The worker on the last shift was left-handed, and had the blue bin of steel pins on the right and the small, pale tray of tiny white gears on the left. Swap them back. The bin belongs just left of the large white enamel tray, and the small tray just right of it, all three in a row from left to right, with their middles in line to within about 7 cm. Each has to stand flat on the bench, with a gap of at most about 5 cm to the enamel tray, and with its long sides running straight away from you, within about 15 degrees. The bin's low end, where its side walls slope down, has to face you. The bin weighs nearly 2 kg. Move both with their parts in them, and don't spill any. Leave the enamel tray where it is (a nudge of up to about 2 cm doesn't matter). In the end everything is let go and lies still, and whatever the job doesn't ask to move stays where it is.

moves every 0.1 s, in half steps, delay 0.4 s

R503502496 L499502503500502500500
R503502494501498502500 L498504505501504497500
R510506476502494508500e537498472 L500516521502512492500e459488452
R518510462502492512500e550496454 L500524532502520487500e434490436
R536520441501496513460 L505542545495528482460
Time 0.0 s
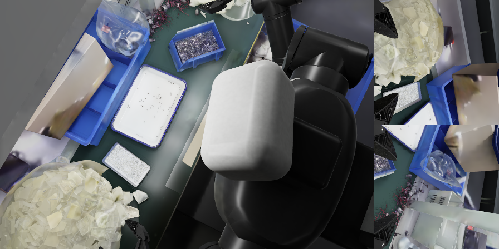C579 R502704400419558507506497600092e580699323 L441705215439557556569502573093e560668161

R539520427499498519460 L508550562491530480460
R544520420494506517460e642442406 L513554573485532481460
R555524419488514511462e679400415 L516558574480534481460
R555526414484518504476 L518556573478536481471
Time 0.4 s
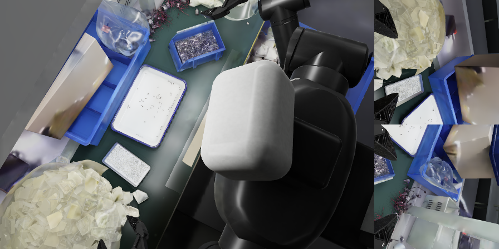C579 R505705390412548503501495600079e592695312 L442711223455564563579494562079e545668153

R552526420480522502486 L517554566474536482482
R543516430478522498495e599376451 L514548558473538488492
R542516435475522493500e578382468 L513546552473540488500e332474523
R531508446477514488500 L513546543472540491500e341458532
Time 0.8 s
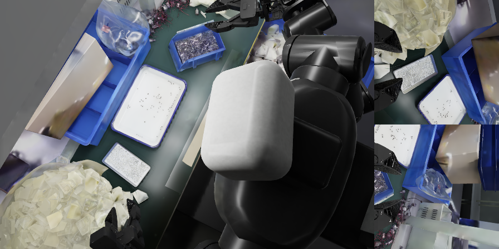C579 R513708378408539510511502599036e612683297 L445722235477576561588490546035e520671148

R527508455477510483500 L507544533472542495500
R516502475483502478500e537452541 L511542528477544497500
R509502483485494474500e544454586 L512542525480546497500
R503506489491482471500 L513540518486548499500
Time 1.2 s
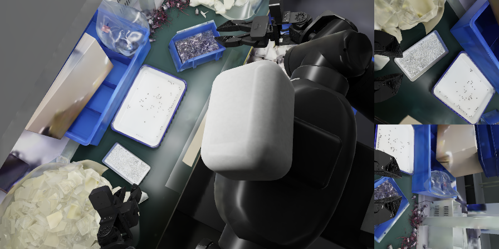C579 R521711366412544517527518595032e629662291 L448732246499587548597488522027e488669152

R498506497495480471500 L512538516491548500500
R491504505500478472500 L511536503501546502500
R487504505503476473500e491494631 L512532500512544500500
R486510508503476473500e479490634 L508528486520538498500
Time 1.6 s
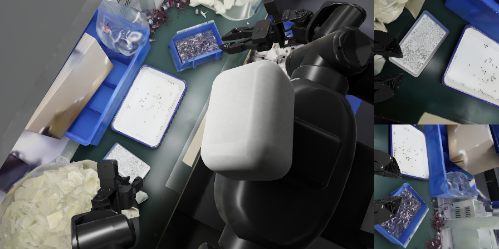C579 R524713361422562508529525592032e634654302 L450739253515593535599488491027e469662159

R491516512505476472500 L506522483525532495500
R489514513509476475500 L506520474527524491500
R485516511509476475500 L505518476531518490500
R483520507510476474500 L502514476526512490500
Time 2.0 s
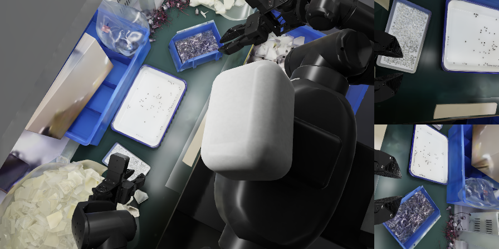C579 R523716360436577495518521596032e633653327 L453744256525589537590492458027e466657159

R482522508512476473500 L499510478523508492500
R482526505514476472500e413436618 L498506485515504494500
R481528506517474470500e397414615 L498508488507500496500
R486538503520474466500 L498502497
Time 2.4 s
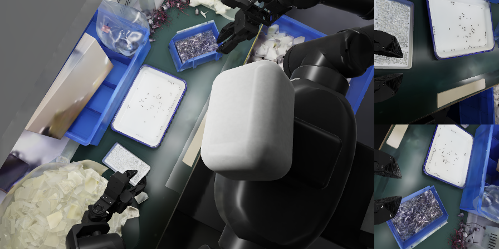C579 R521720362454589491504512599032e622649352 L455747253538577551582498443027e469655154

R481540504523474467500
R484542504525476467500
R487544505528478468500
R492540502525482475500
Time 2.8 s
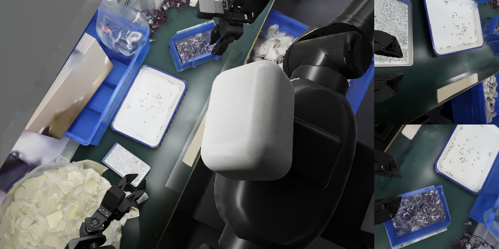C579 R516725362475597496487501599032e600635373 L455747251541572556581500441027e470655154

R494532501520486479500
R498522501512492489500
R497512502506496494500
R497504504
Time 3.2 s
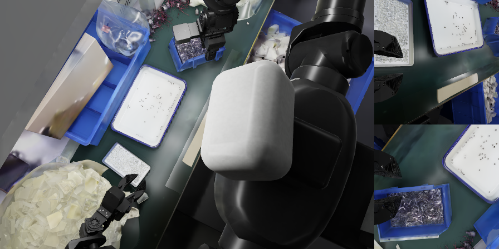C579 R511732362494599512471486595032e570619384 L455747251541572556581500441027e470655154

R496500505
R498500505
hold
hold
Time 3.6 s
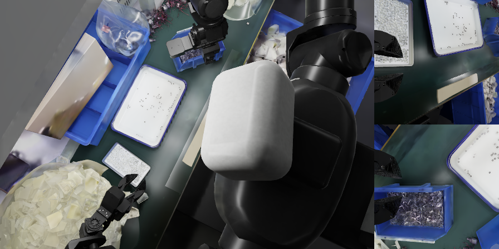C579 R511735362499598518466483593032e557616384 L454747251541572557581500441027e470656154

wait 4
R498504501 L500504500
R495508503 L500510500
R492528507 L503528501
R492544511 L503542501
R501558511 L504548500
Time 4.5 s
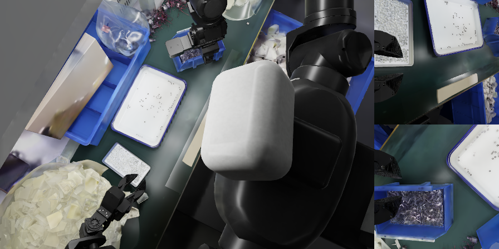C579 R511736363499598518467483593032e555616384 L454748251541572557581500441027e470657154

R503566510 L504548500
R508560507 L503536498
R507550505 L503522498
R506532503 L500510500
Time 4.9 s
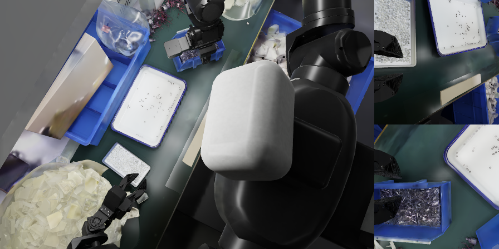C579 R508743365498598518467482593032e553619384 L454754251541572557581501441027e471660156

R505518502 L502506499
R502508499500502500468 L502504499498500501474
R500504500500502500468 L501504497498500501474
R500502500500500500478 L502502499500500500482
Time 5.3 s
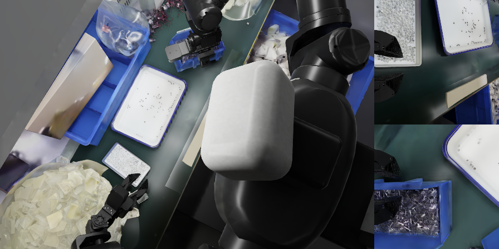C579 R509753366499598518467483593032e549623383 L455759251541571557581500441027e471663158

R499500503503500501493
R499500503503500501493
R499500503502500499493
R499498503 L502498499
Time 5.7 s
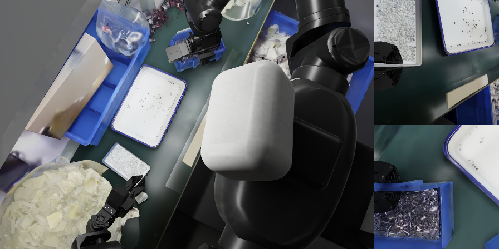C579 R510754366499599517467484593007e549624383 L455759251541572557581500441002e471663158

R499496503 L502496499
R499482503 L502484499
R499468503 L501474502
R493450499 L506472503
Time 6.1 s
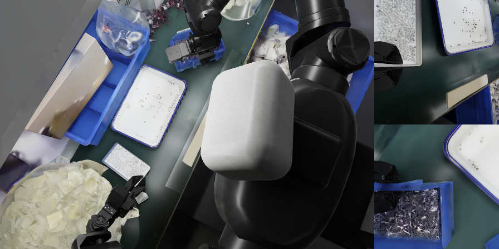C579 R510754366500598518468483593007e549624383 L455759251540572557581500442002e471663158

R485440497 L513474502
R483444498501498506493 L535482492500498500499
R481452499501498506493 L553490480500494500499
R485466497 L576496469500494500499
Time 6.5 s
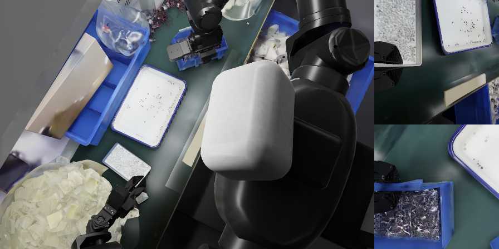C579 R512750367502598518468484593007e551622383 L456756251541572556581500442002e471660156

R486478496 L590500461499494498499
R489486497 L598500458498494497499
R489490497 L598500458499492498499
R487490498 L598498458499492498499
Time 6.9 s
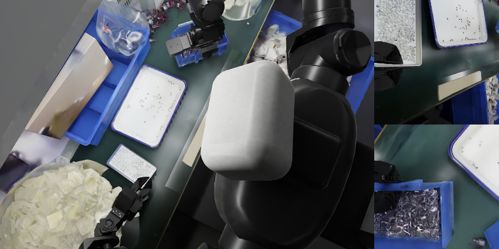C579 R511742367501598518468483593007e555619384 L465754249537572559584502445002e474654150

R487490498 L602498457498494497499
R489490497 L599498460499494498499
R490494499 L598498461501494497499
R495498498 L583498467500496496499
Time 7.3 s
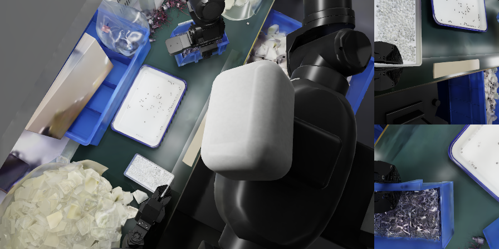C579 R511741367501598518468483593007e555618384 L483754241533572561587501451002e477645144

L565498473498496497499
L538498486
L522498490
L505498497
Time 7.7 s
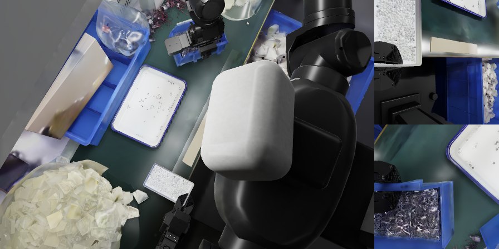C579 R510740366499598518468483593007e555618384 L502754233530572563590501455002e479638141

hold
hold
hold
hold
